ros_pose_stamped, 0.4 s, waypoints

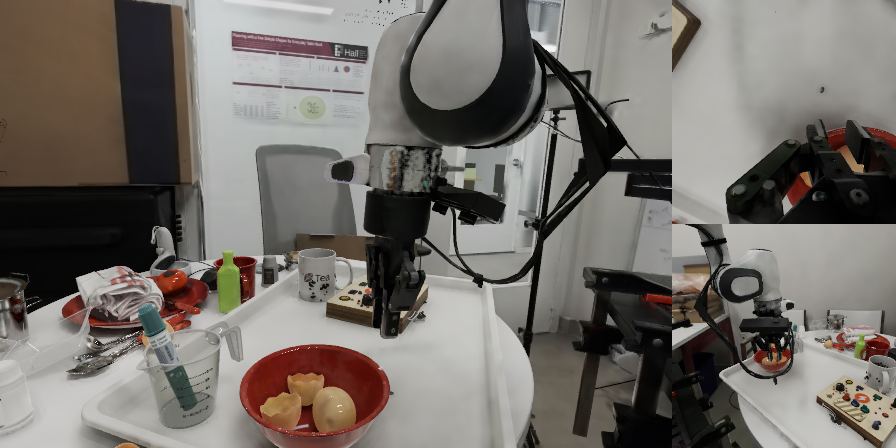R 460 64 104, 5 2 -100, -60 80 -2, 22. Camera 344 485 306, 39 -90 -18, -92 -40 2
pose: {position: {x: 0.4597, y: 0.0642, z: 0.1037}, orientation: {x: -0.319, y: 0.947, z: 0.001, w: 0.028}}
gripper: {position: 0.0218}

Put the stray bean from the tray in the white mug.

pose: {position: {x: 0.4571, y: 0.0622, z: 0.0855}, orientation: {x: -0.341, y: 0.940, z: -0.001, w: 0.007}}
gripper: {position: 0.0223}
